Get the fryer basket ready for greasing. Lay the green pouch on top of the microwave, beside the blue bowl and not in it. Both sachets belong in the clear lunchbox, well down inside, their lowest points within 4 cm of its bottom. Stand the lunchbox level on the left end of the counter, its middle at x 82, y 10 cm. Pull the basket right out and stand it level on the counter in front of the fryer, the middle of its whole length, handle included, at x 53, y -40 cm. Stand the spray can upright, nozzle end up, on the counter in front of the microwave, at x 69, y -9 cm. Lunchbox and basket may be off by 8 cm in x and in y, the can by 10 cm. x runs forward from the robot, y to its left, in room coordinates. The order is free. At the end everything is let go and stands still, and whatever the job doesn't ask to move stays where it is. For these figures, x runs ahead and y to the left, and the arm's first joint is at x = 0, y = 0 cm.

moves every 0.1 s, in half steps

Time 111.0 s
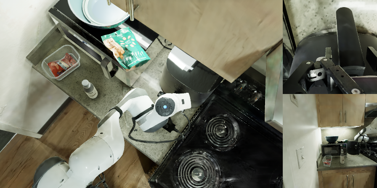C576 R539814322520594527419500559053e443713231

R501500502500498500460
R500498500500498500460
R499498498500498500461
R499498498500498500466
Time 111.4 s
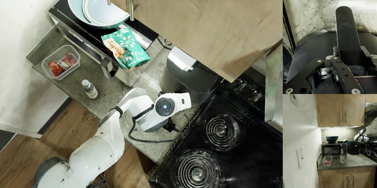C576 R539814322520594528419500559034e444714231

R499498498500498500466
R499498498500498500466
hold
hold
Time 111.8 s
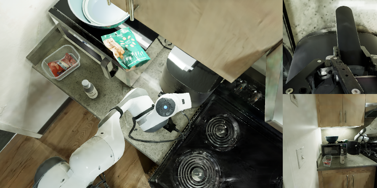C576 R540814322520594528419500558034e444714230

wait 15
R486498484
R475498468
R462500449
R451498436
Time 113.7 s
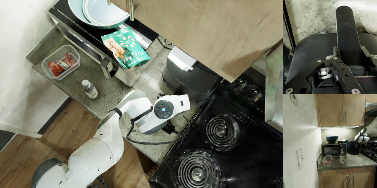C576 R538814320520594528418501557034e443711229

R440498421
R432498409
R437498420
R435496414
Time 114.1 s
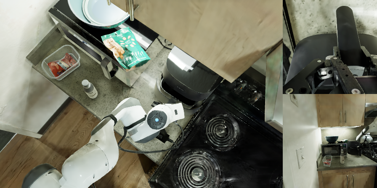C576 R531815310520594528417501556034e439702224

R433496413
R442496422
R439494419
R438492415
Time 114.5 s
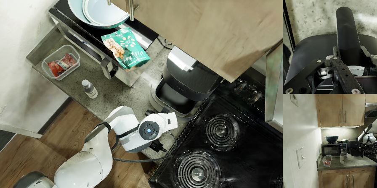C576 R524815300520594528417501556034e435695219

R446492425
R444490422
R443488418
R453486429
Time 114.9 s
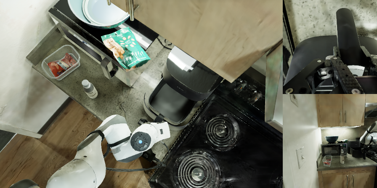C576 R516816290519594527417501556034e432689214

R451482423
R453480421502506499490
R462478430504506499490
R459476434504506499490
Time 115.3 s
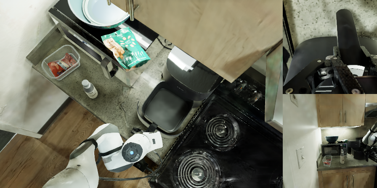C576 R508817280518595526417501556034e428685209

R461474439506506498490
R465474446506506498490
R470470466506506498490
R473470482506506498490
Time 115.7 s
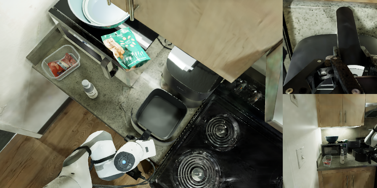C576 R501818273517595526417500555034e425681204

R477472493505508496490
R480474498505508496490
R484476503505508496490
R491480505505508496490
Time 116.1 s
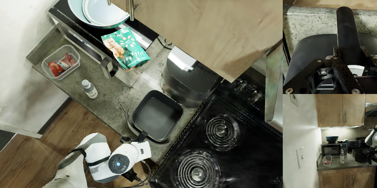C576 R496818272518595526417500555034e423680202

R496486506506508498490
R498490507506508498490
R501492508506508498490
R503490508506506498490
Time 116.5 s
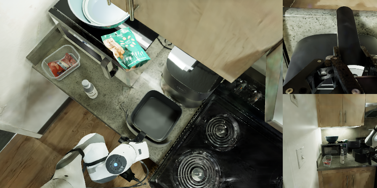C576 R495818272518595526417501556034e422680202

R504490507504506499490
R506492504504506499490
R506492504504506499490
R506492504504506499490
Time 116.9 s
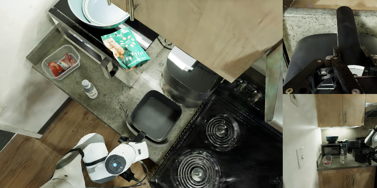C576 R495818272519594527417501556034e422680202

R506492504504506499490
R508492504502504499526
R508492504502504499526
R508492504502504499526
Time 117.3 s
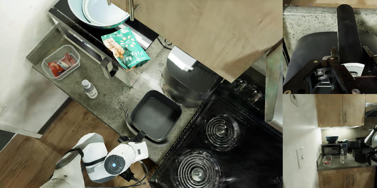C576 R495817273520594528418501557046e422680202

R504496501501504502518
R503504497501504502510
R503510495
R501510496
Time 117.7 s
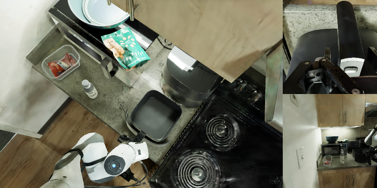C576 R496816273520594529419500558061e422679201

R501510497
R499510498
R499510498
R500506500
